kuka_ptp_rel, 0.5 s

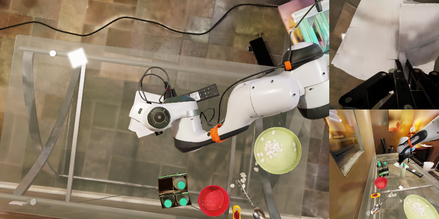R joints 8 56 -17 -73 15 133 -9, 767 -61 39, 8 -5 -100, 1 100 -5, 9. Camera 728 -5 1508, -1 -5 -100, -93 37 -1

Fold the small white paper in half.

PTP_REL {A1 -0.79, A2 1.31, A3 0.14, A4 0.81, A5 0.18, A6 0.47, A7 -0.52}
GRIP(0.4)
